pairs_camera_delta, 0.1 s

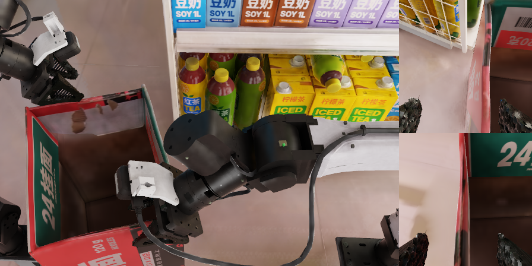R -92 138 539, -77 53 36, -23 -75 62, 58. L -243 -92 687, 62 27 74, 35 75 -56, 64. Camera 925, 0 -60 -80

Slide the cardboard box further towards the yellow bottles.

R: position x=+28 y=-42 z=-22 rotation rx=-0.4 ry=-6.8 rz=+7.5 grip=+7 | L: position x=-15 y=-10 z=-14 rotation rx=+1.0 ry=-1.7 rz=-7.3 grip=+6
